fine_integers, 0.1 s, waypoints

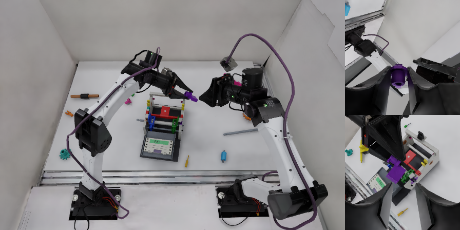R 293 -142 333, 61 68 -39, 59 -73 -35, 35. L 330 -81 294, -4 -87 -49, 50 -44 74, 27. Camera -170 -14 946, 53 -1 -85, -1 -100 0
29323,-14181,33330,-21398,-4903,-11862,3488,33033,-8061,29364,20350,5201,-3636,2735

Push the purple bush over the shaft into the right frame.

29552,-14238,33643,-19218,-8544,-14033,3517,33457,-7759,27667,19220,7545,-7393,0
